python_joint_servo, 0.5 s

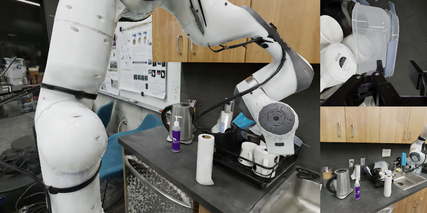R joints -8 16 -20 -124 121 134 -19, 659 -212 273, 91 22 -35, 41 -44 80, 40. Camera -104 -398 517, 66 71 -24, 73 -68 0
arm.servo_j([-0.137, 0.271, -0.341, -2.167, 2.110, 2.337, -0.336])
arm.gripper.move(0.040)

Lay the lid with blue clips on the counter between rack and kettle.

arm.servo_j([-0.132, 0.314, -0.325, -2.120, 2.242, 2.370, -0.343])
arm.gripper.move(0.041)
